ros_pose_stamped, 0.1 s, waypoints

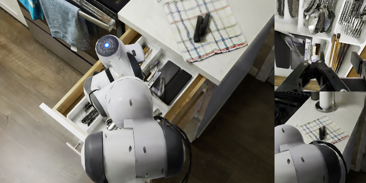R 636 -25 -20, 22 -16 -96, 55 84 -1, 52. Camera -57 0 1296, 43 -4 -90, -9 -100 0
pose: {position: {x: 0.6363, y: -0.0254, z: -0.0198}, orientation: {x: 0.284, y: 0.949, z: -0.045, w: 0.131}}
gripper: {position: 0.0519}

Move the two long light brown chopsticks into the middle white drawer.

pose: {position: {x: 0.6351, y: -0.0162, z: -0.0158}, orientation: {x: 0.273, y: 0.951, z: -0.040, w: 0.142}}
gripper: {position: 0.0518}
